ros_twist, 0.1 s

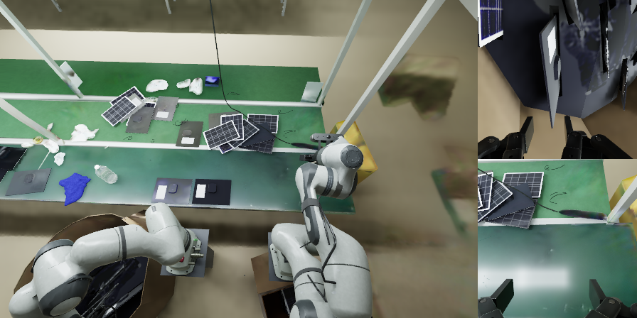R 347 -347 409, 47 -1 -88, -1 -100 0, 88. L -341 631 -64, 34 -7 -94, 77 59 24, 40. Camera -132 -33 1265, 47 3 -88, 5 -100 -1

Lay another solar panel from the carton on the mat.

right_twist: {linear: {x: 0.000, y: 0.000, z: 0.000}, angular: {x: 0.00, y: 0.00, z: 0.00}}
right_gripper: {position: 0.088}
left_twist: {linear: {x: -0.028, y: 0.025, z: -0.063}, angular: {x: 0.21, y: -0.20, z: 0.08}}
left_gripper: {position: 0.041}
